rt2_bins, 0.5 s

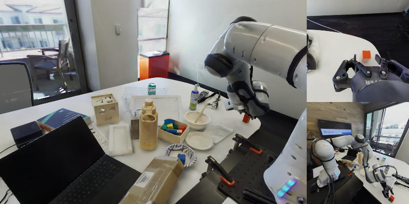R 324 -555 50, -11 -68 -72, -99 14 1, 75. Camera 29 524 632, 65 -59 -47, -66 -75 3

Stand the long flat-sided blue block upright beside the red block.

0 129 134 153 128 128 128 37
